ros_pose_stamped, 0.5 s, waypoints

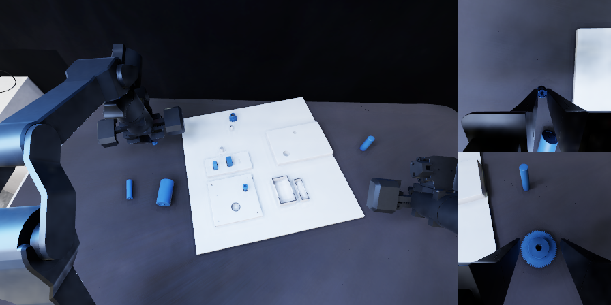R 333 -270 53, 62 -3 -78, -6 -100 -1, 53. L 444 301 64, 20 5 -98, 25 -97 0, 9. Camera 118 70 538, 52 6 -85, 5 -100 -4
right_pose: {position: {x: 0.3330, y: -0.2699, z: 0.0527}, orientation: {x: 0.943, y: -0.030, z: 0.330, w: 0.007}}
right_gripper: {position: 0.0531}
left_pose: {position: {x: 0.4438, y: 0.3012, z: 0.0641}, orientation: {x: -0.987, y: -0.124, z: -0.102, w: 0.012}}
left_gripper: {position: 0.0094}

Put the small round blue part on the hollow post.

right_pose: {position: {x: 0.3331, y: -0.2703, z: 0.0524}, orientation: {x: 0.944, y: -0.027, z: 0.330, w: 0.006}}
right_gripper: {position: 0.0533}
left_pose: {position: {x: 0.4457, y: 0.1268, z: 0.0527}, orientation: {x: -0.993, y: 0.052, z: -0.102, w: -0.005}}
left_gripper: {position: 0.0035}
